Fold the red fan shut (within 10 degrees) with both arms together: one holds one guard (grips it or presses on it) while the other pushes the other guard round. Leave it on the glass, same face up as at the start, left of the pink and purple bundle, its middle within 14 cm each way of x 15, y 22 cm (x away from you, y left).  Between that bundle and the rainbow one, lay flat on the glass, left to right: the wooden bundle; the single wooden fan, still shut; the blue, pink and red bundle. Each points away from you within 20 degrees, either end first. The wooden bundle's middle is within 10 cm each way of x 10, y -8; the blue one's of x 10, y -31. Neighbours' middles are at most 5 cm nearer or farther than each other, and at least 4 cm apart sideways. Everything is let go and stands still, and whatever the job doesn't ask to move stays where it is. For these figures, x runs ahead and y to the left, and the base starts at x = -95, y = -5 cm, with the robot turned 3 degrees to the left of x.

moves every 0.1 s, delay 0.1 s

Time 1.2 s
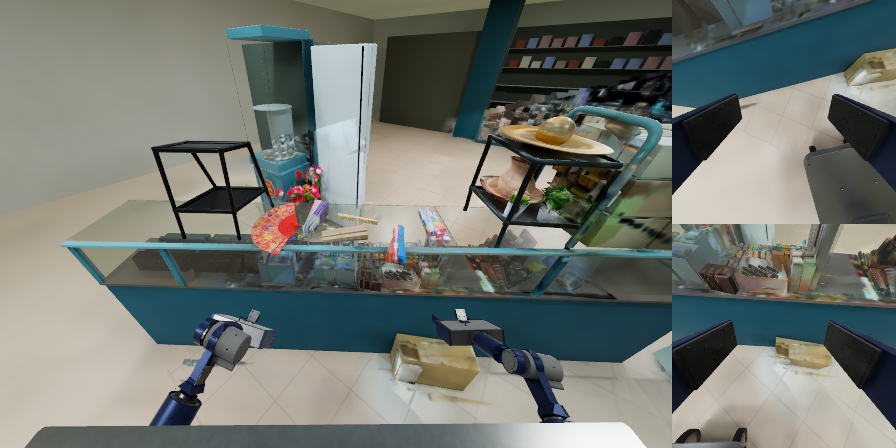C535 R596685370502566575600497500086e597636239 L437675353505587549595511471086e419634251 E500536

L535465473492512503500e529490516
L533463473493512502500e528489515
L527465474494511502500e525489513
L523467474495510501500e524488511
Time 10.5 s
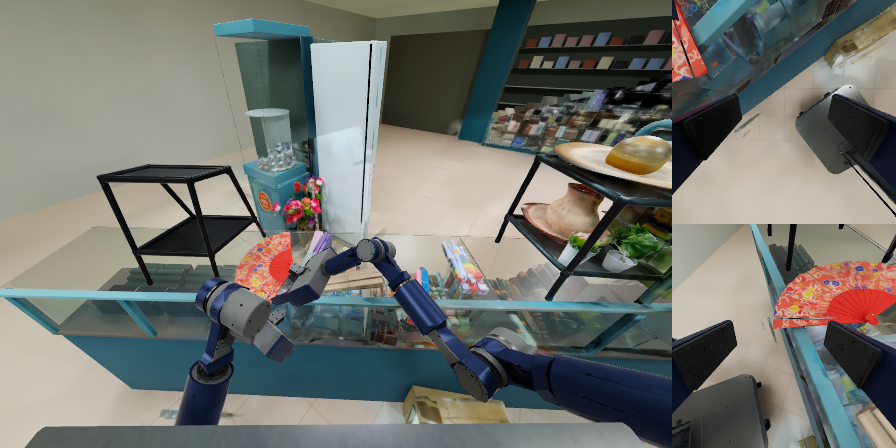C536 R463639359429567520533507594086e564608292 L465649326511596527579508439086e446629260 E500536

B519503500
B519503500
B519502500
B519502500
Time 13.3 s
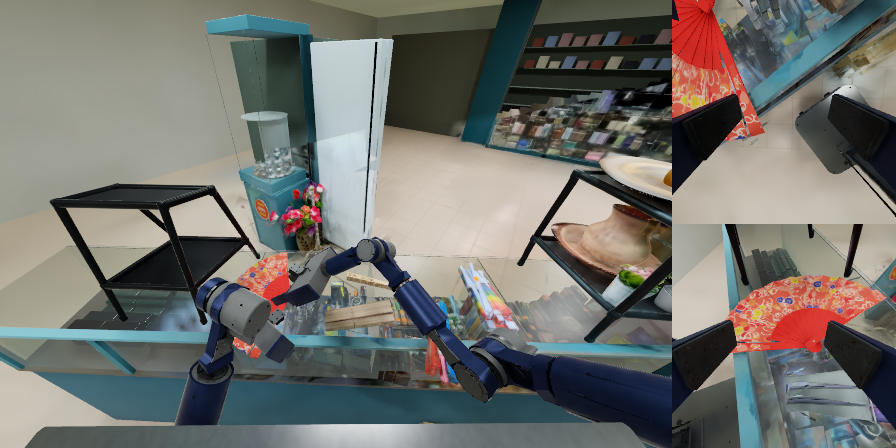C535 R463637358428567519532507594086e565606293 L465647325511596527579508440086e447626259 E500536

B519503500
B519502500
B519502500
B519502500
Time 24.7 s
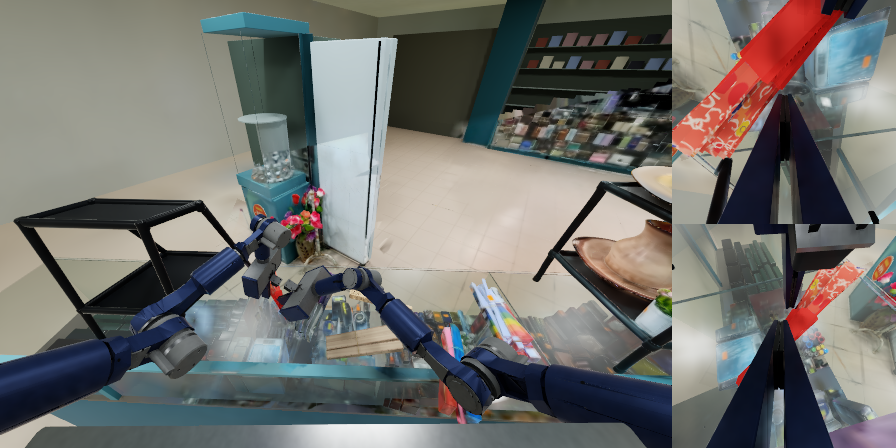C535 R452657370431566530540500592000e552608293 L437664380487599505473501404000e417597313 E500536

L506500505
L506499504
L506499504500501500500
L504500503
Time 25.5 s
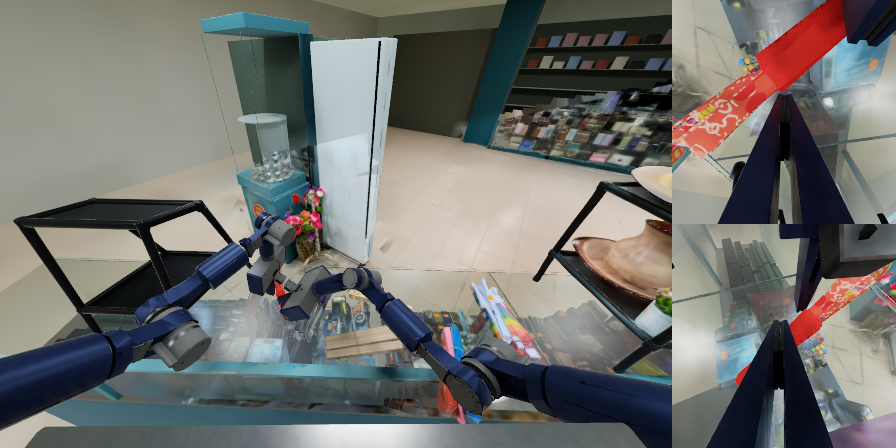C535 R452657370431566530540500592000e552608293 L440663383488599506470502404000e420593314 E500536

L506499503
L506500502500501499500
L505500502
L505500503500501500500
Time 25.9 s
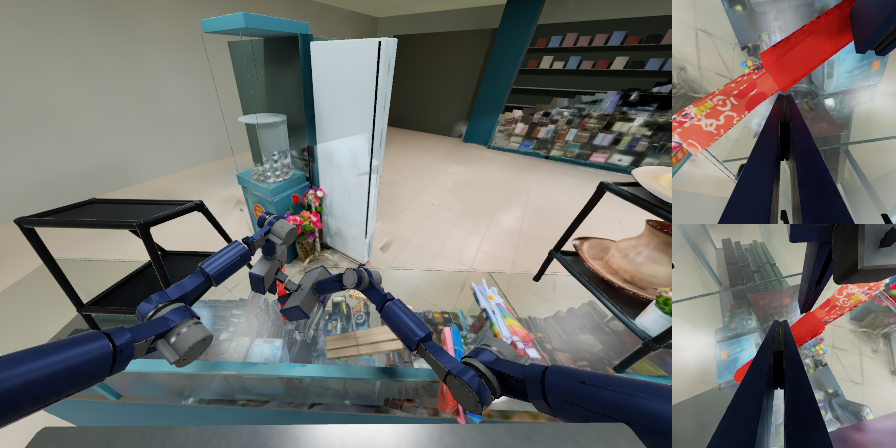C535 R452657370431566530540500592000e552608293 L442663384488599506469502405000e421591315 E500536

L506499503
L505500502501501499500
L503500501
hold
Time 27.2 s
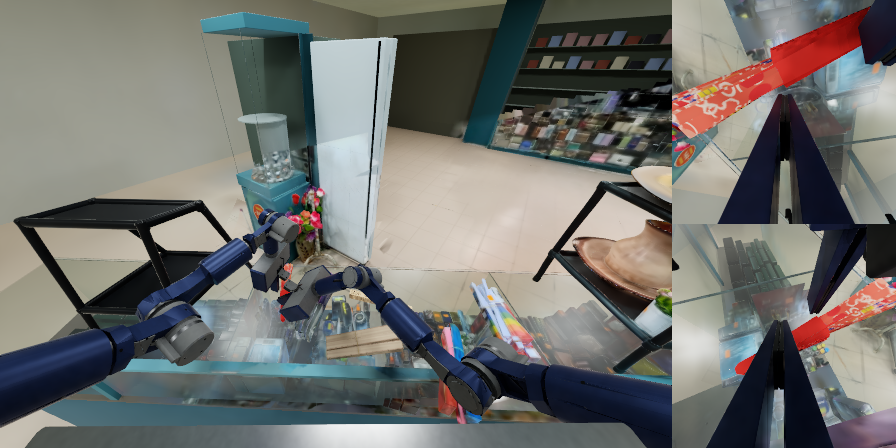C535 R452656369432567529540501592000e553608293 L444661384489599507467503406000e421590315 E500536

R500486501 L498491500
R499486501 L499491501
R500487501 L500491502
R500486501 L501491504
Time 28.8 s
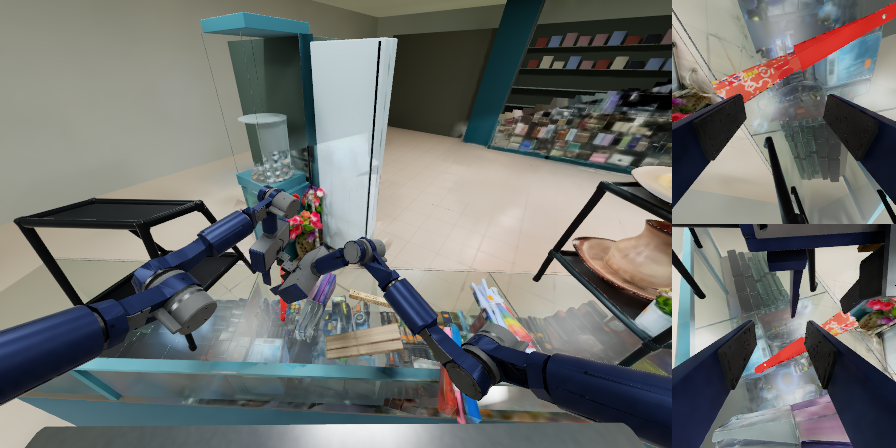C535 R453637370433568530540500592049e553604297 L444647390489599507468503405081e425575319 E500536

R499496501 L500498500
R499498501
R500498501
hold
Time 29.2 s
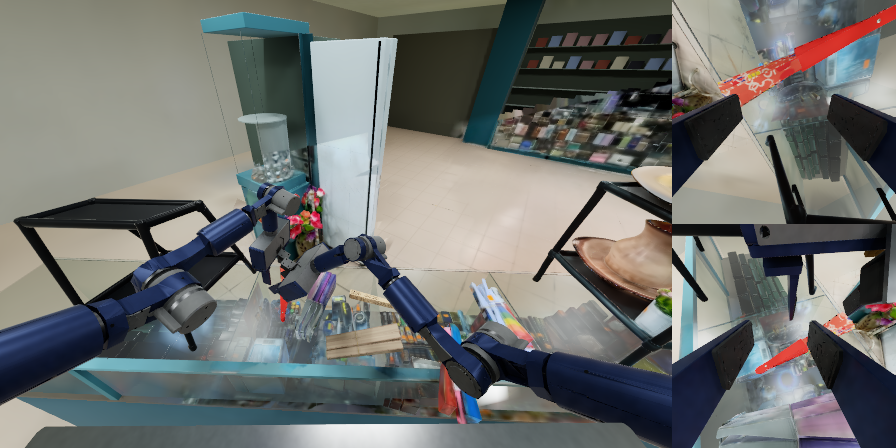C535 R453635370433568530540500592052e553603297 L445646390489599507467503406085e425575319 E500536

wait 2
R504501502500500499500e501499502
R518505505499499494500e504497505
R537510509499498489500e508493510
R554511513499497484500e512491514
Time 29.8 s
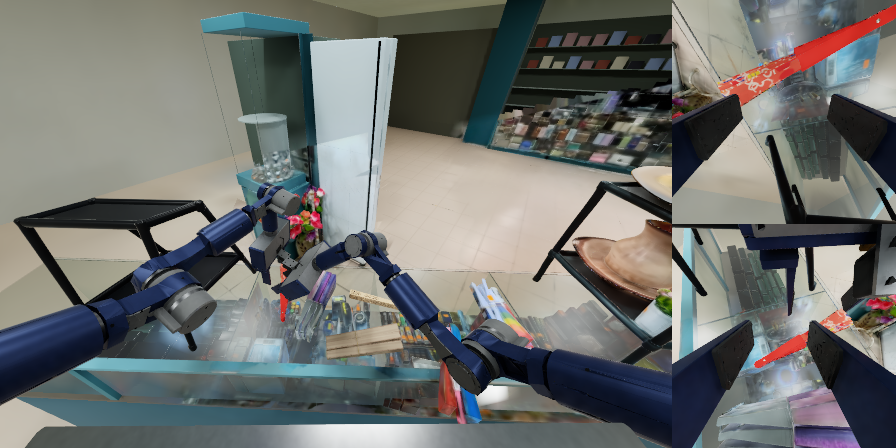C535 R455635370435570529539499592052e553602298 L445646390489599507467503406085e425575319 E500536

R567510514497497481500e514487517
R579504514496498479500e516484518
R586498510494498479500e518483518
R586491505492499481500e519482518
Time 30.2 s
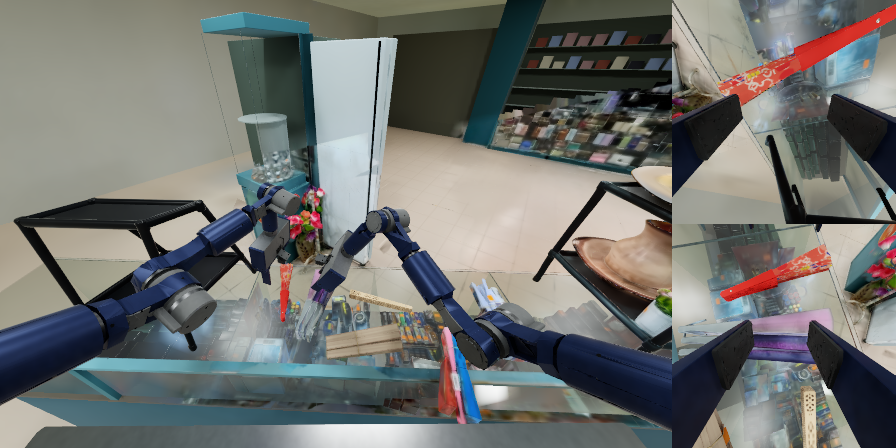C535 R483640374455587522534493594052e559597304 L445646390489599507467503406085e425575319 E500536

R581486500492500483500e518482516
R574482496492501485500e517483514
R561481493492502488500e514484511
R545483493494501492500e511487508
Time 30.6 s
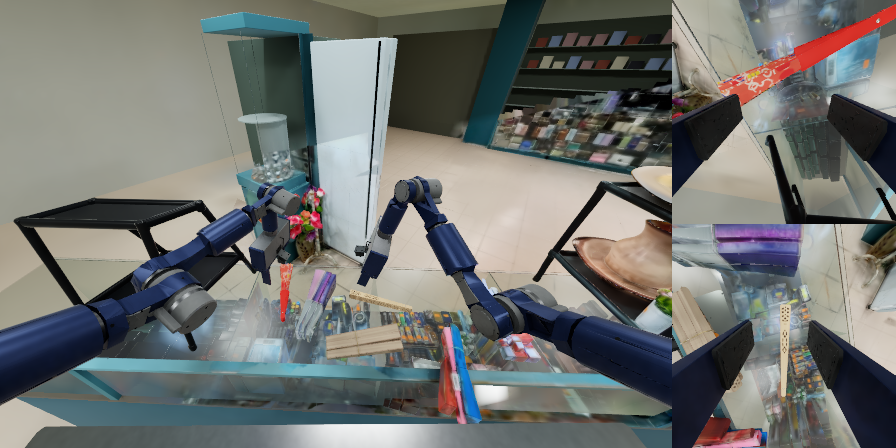C535 R521633373481598509532498595052e567589311 L445646390489599507467503406085e425575319 E500536

R526489496496501496500e507493505
R509496499e502497502
R502499500
hold
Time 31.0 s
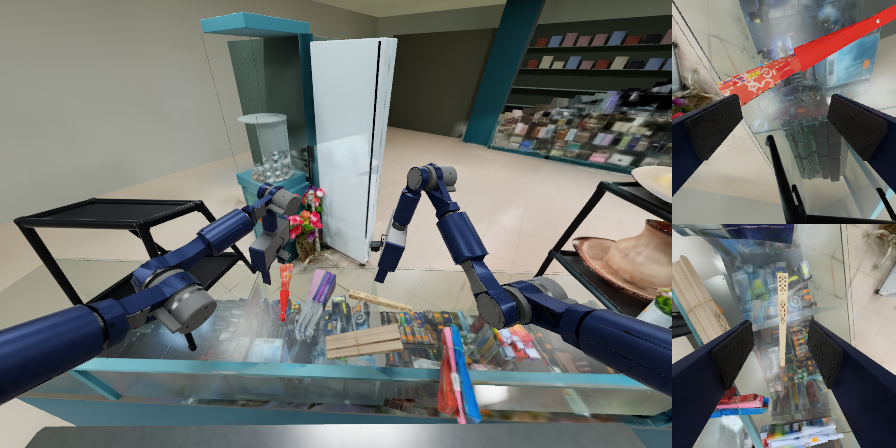C535 R530630372487599504533501594052e569586313 L445646390489599507467503406085e425575319 E500536

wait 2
R502515499
R503530499
R504534499
R503533500
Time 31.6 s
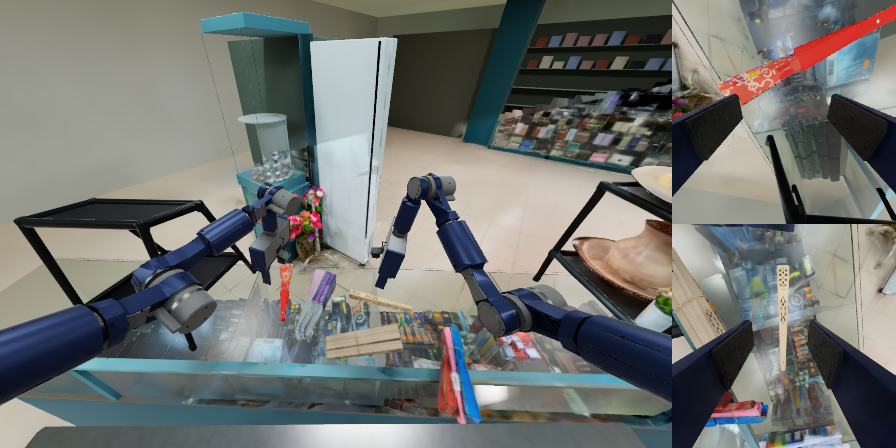C535 R531637371486599503533501594052e570591312 L445646390489599507467503406085e425575319 E500536

R502533500
R501523499
R501523499
R501529500
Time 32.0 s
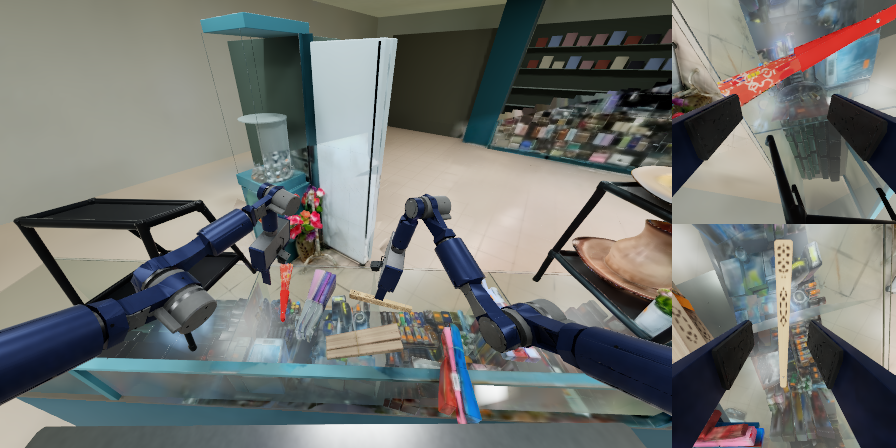C535 R532649371486599503533501594052e572597309 L445646390489599507467503406085e425575319 E500536

R501530500
R500526500
R500517500
R500508500
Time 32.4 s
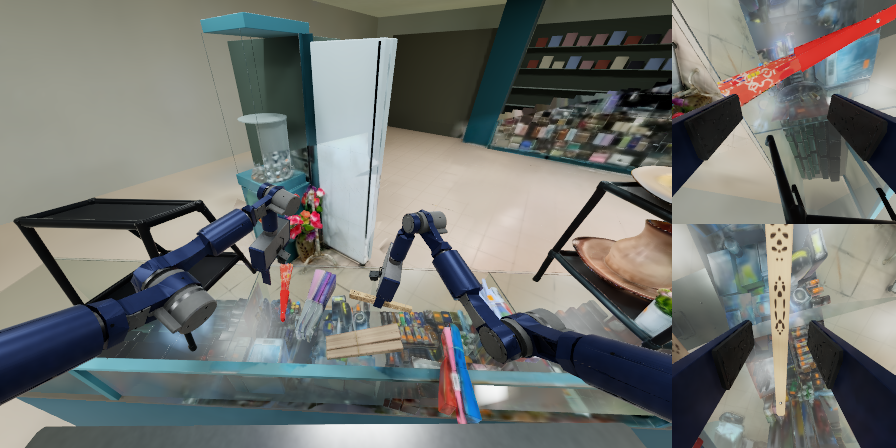C535 R532659372486599504533501594052e572600307 L445646390489599507467503406085e425575319 E500536

R500505500
R500503500500500500460
R500501500500500500460
R500500500501500500470
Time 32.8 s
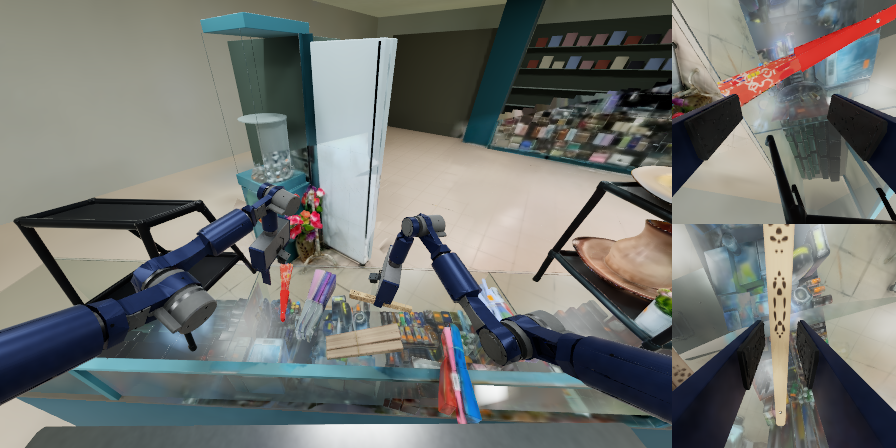C535 R532662371486599504533501594030e572601306 L445646390489599507467503406085e425575319 E500536

R500500500501500500483
R500500500500500499484
R500500500500500500484
hold
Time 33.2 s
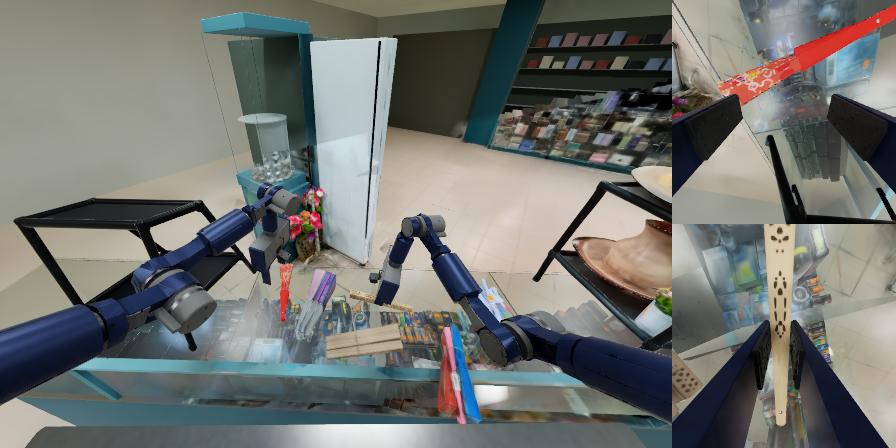C535 R532662372487599504533500594016e572601306 L445646390489599507467503406085e425575319 E500536

R501498500
R500496500
R499484500
R499473500
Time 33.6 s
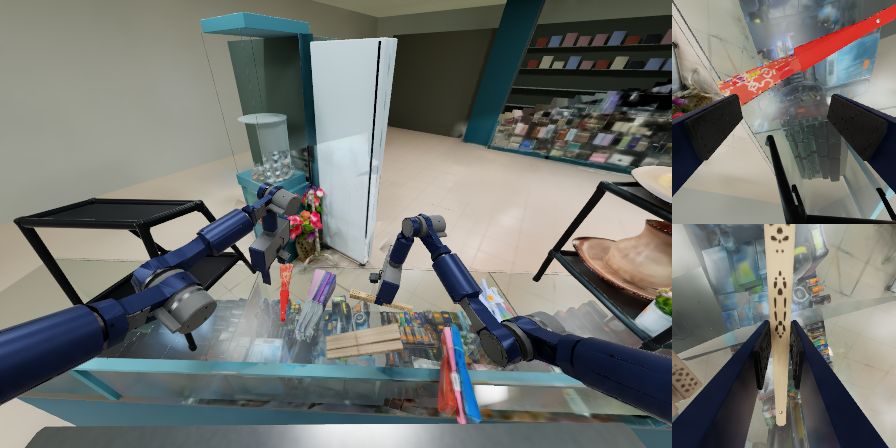C535 R532661371487599504533500594016e572601306 L445646390489599507467503406085e425575319 E500536

R499482501
R500495500
hold
hold
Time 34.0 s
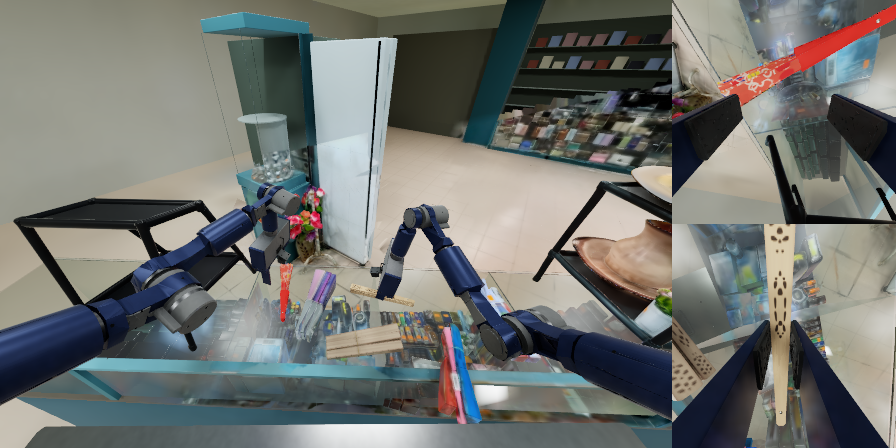C535 R532655372487599505533500594016e572599307 L445646390489599507467503406085e425575319 E500536

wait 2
R501500500500502500490e499499501
R503500500499506499490e499501499
R505500499499511499490e499503498
R508500499500517499490e500507495
R511500499500522499490e500509494
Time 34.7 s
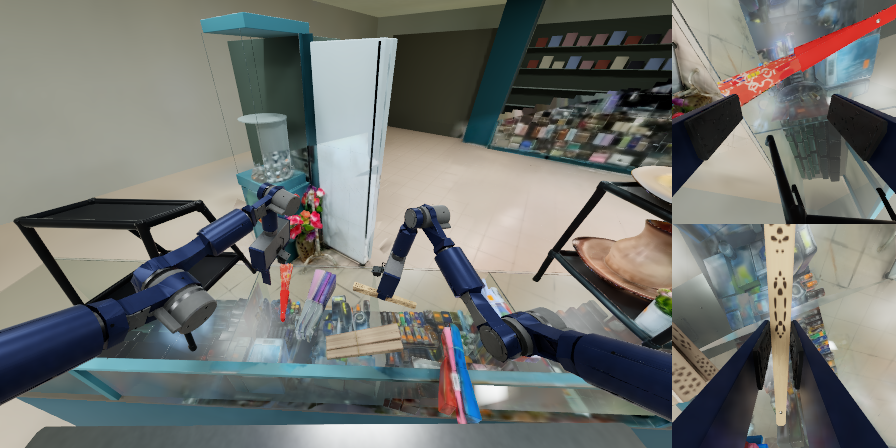C535 R534655372489599506545500589016e572601307 L445646390489599507467503405085e425575319 E500536

R513500498499525499490e500510493
R515501497500528500490e500511492
R517501496500530500490e501514490
R519501494500531500490e500512491
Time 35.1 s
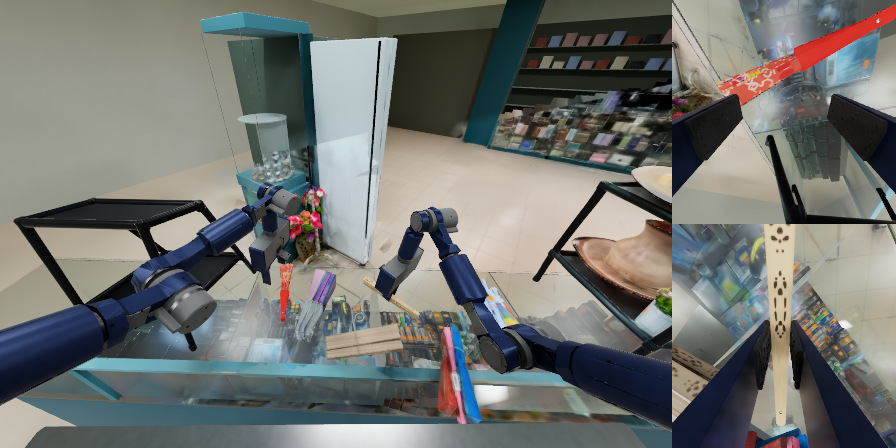C535 R540655371492599509576500565016e572605303 L445646390489599507467503405085e425575319 E500536

R519500494500531500490e500512491
R518500494500530500490e500511491
R517500494501527500490e500510492
R516500494501524500490e500509492
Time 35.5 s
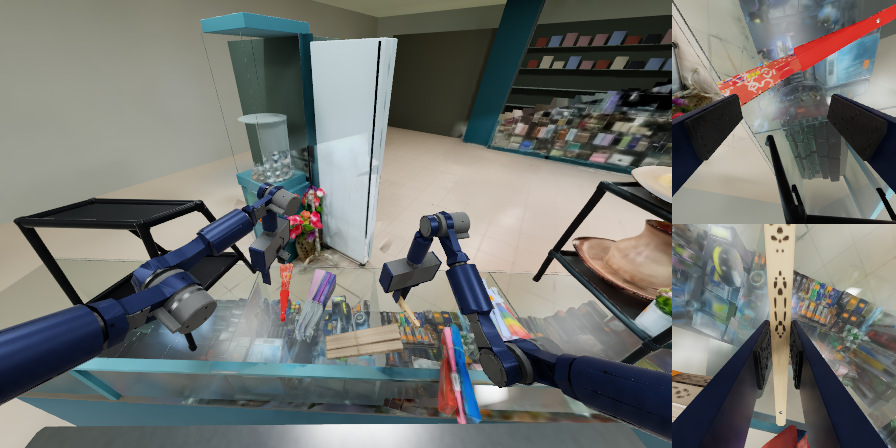C535 R547655368497599512597500524016e572610300 L445646390489599507467503405085e425575319 E500536

R513501495501520500490e500507494
R510500496501515500490e500505495
R506500497500509500490e500503497
R502500499500504500490e500501499
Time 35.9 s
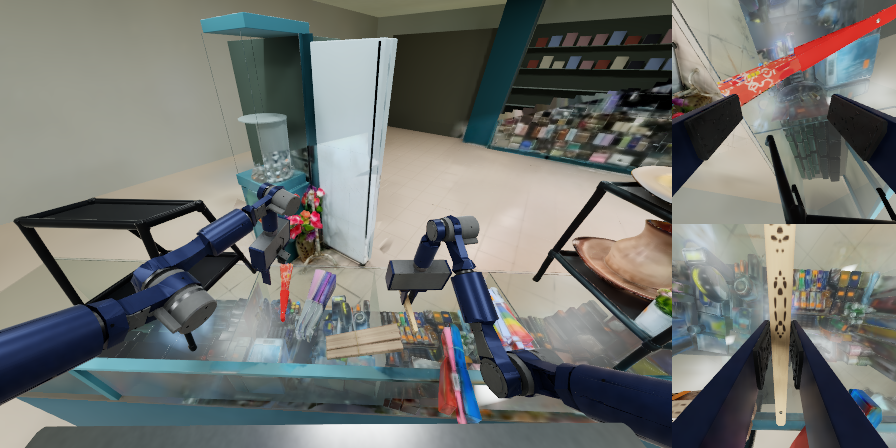C535 R552655366501599514600500498016e572613297 L445646390489599507467503405085e425575319 E500536

hold
hold
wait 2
R500512500
R500523500
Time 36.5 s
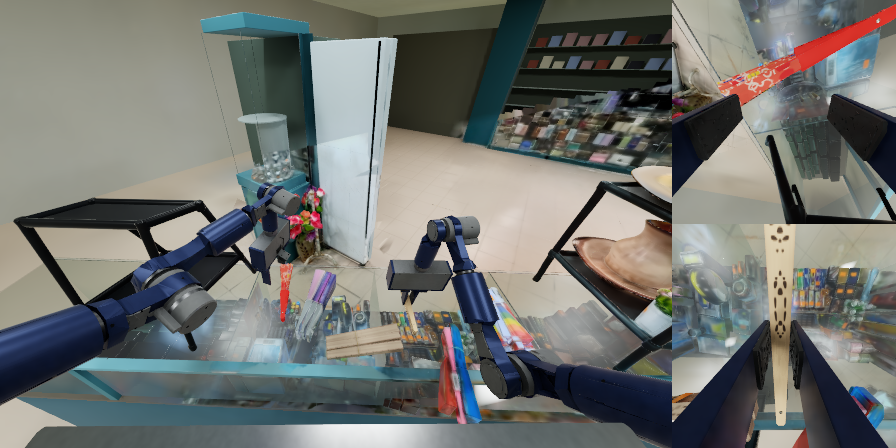C535 R552656366501599514600500495016e572613297 L445646390489599507467503405085e425575319 E500536

R500517499
R500507499
R501502500
R500503500
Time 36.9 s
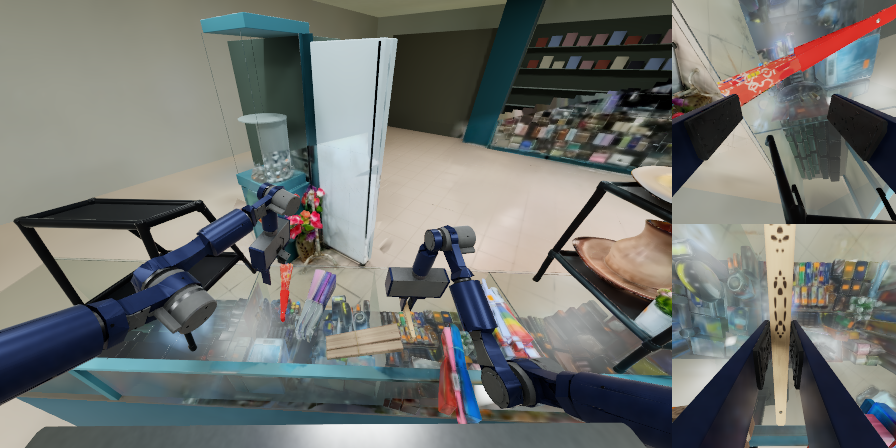C535 R552661365501599513600500495016e572615294 L445646390489599507467503405085e425575319 E500536

R500502500500500500524
R500500500500500500524
R500500500500500500512
hold
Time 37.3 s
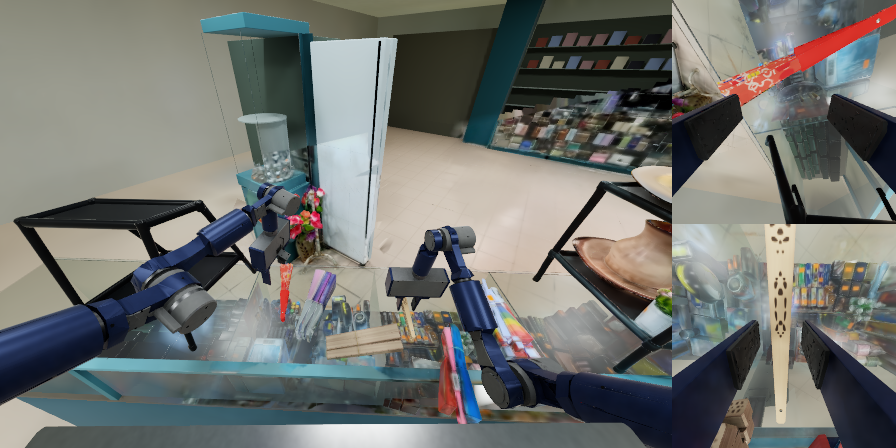C535 R552662365501599513600500495039e572615295 L445646390489599507467503405085e425575319 E500536

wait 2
R500489500
R500479500
R500475501500500500540
R500476501500500500540
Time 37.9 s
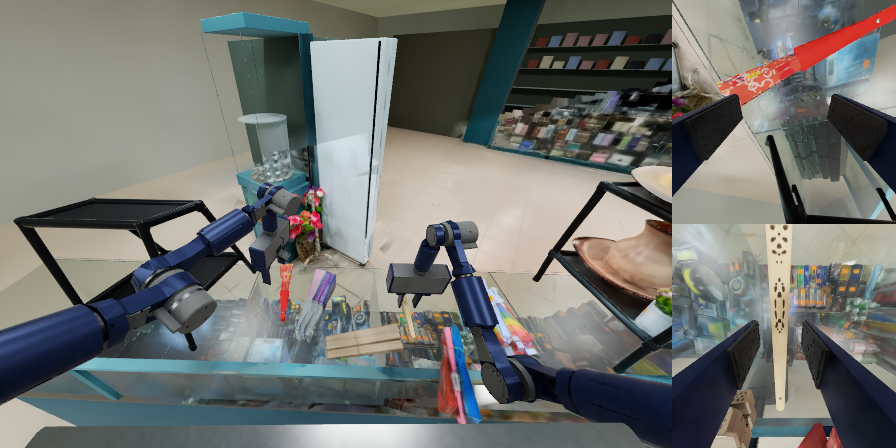C535 R553657365501599513600500495050e572614296 L445646390489599507467503405085e425575319 E500536

R500485501500500500524
R500496500500500500507
hold
hold
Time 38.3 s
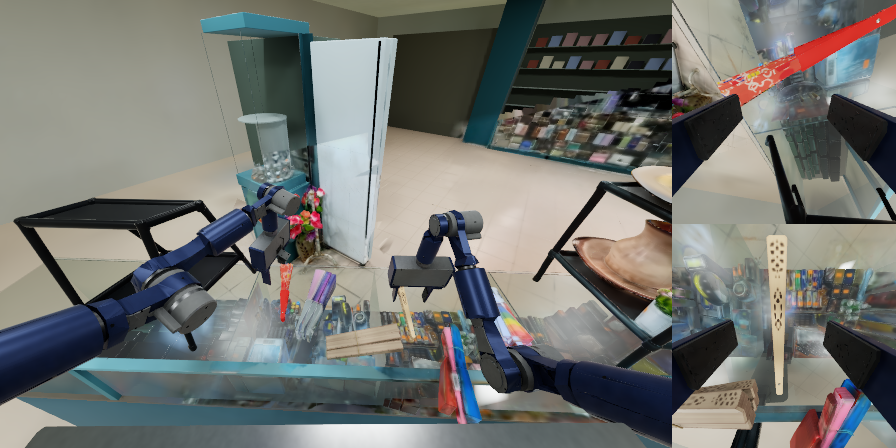C535 R553651366501599514600499494085e572611298 L445646390489599507467503405085e425575319 E500536

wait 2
R498500500500498500500e500500500
R492498498500493500500e500500500
R485496496500486500500e499499501
R479495493500480501500e499499501
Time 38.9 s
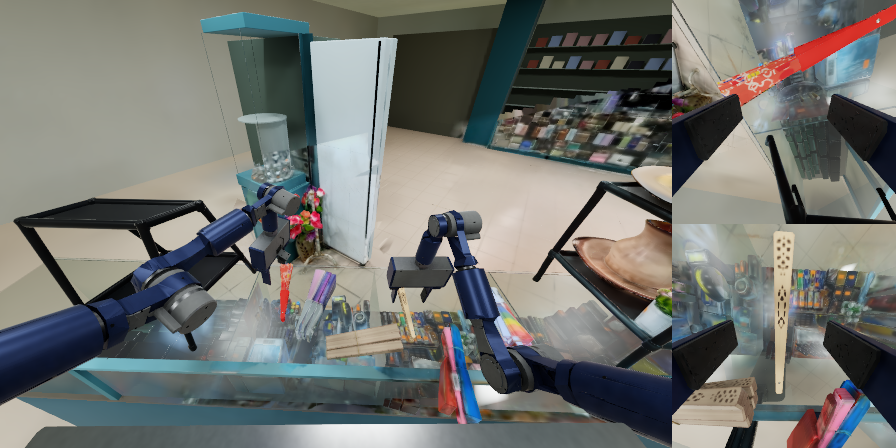C535 R551651365500599513600499502085e572611298 L445646390489599507467503405085e425575319 E500536

R474494490500476501500e498498501
R471493487500471500500e498497502
R468492484500467500500e498496502
R468492482500465500500e497496502
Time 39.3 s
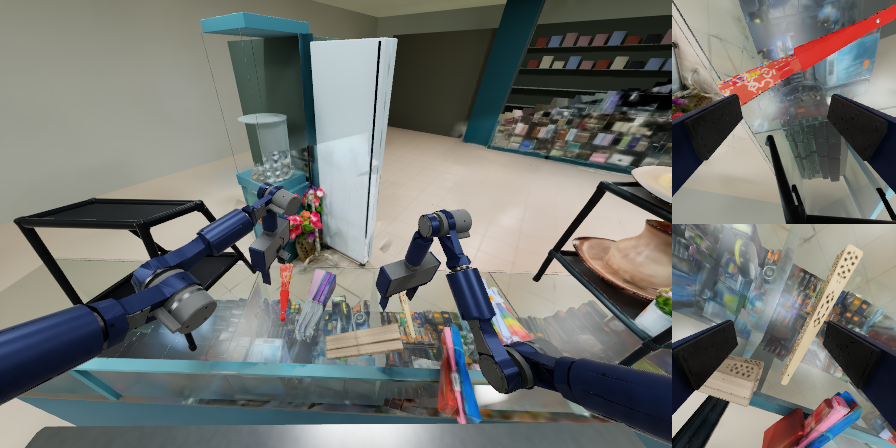C535 R540649361495599512591500541085e571610299 L445646390489599507467503405085e425575319 E500536

R468493479500464500500e497496502
R470493477500464500500e498496502
R472493476500463500500e498496503
R475494475500464500500e499496502
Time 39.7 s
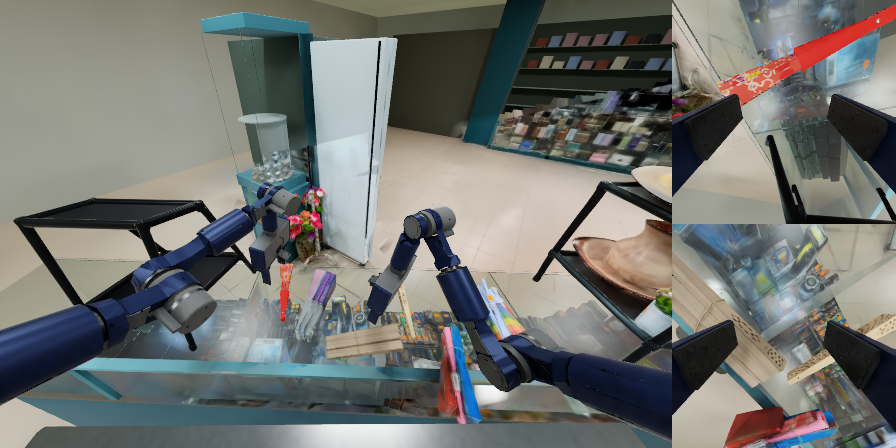C535 R528646353490599508561500579085e571609300 L445646390489599507467503405085e425575319 E500536

R478495474500467500500e499497502
R482496476500470500500e499497501
R486497479500473500500e499498501
R489497482500478500500e499498501
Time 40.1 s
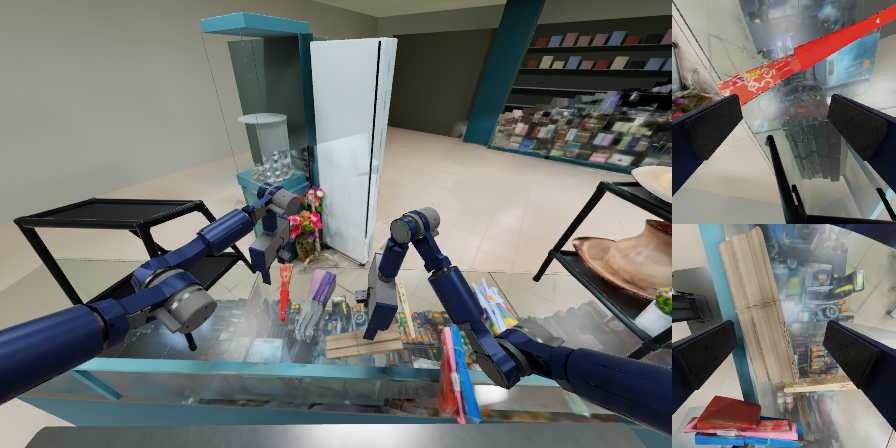C535 R517644341487599501509500600085e570607301 L445646390489599507467503405085e425575319 E500536

R492498487500484500500e500499501
R496499493500491500500e500500500
R499499497500497500500e500500500
hold
